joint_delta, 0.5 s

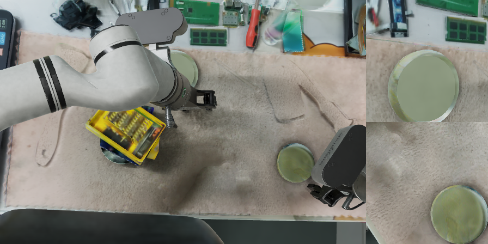R joints -12 87 -86 -110 -127 -93 127, 173 -375 20, 7 10 -99, 84 -55 0, 34. L joints -69 -123 125 59 122 62 -247, 290 -145 26, 3 -42 -91, 4 -91 42, 35. Camera 140 2 864, 14 -15 -98, 3 -99 15

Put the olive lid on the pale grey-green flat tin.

R497506495510495510493501 L486514537491468470491499
